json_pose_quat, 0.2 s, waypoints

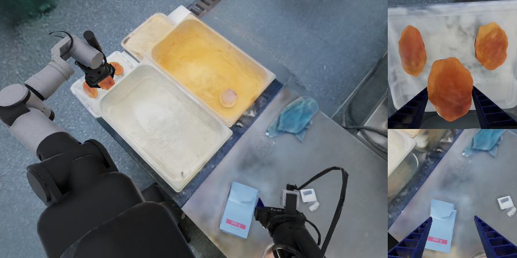R 394 -150 244, 35 42 -84, 77 -64 0, 75. L 124 671 67, -4 22 -97, 99 16 0, 71. Camera 202 19 958, 16 24 -96, 83 -55 0
{"right": {"position": [0.394, -0.150, 0.244], "rotation": [0.120, -0.868, -0.406, -0.259], "gripper": 0.075}, "left": {"position": [0.124, 0.671, 0.067], "rotation": [0.088, -0.645, -0.756, -0.072], "gripper": 0.071}}

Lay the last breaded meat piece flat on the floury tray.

{"left": {"position": [0.127, 0.670, 0.034], "rotation": [0.089, -0.635, -0.764, -0.072], "gripper": 0.068}}
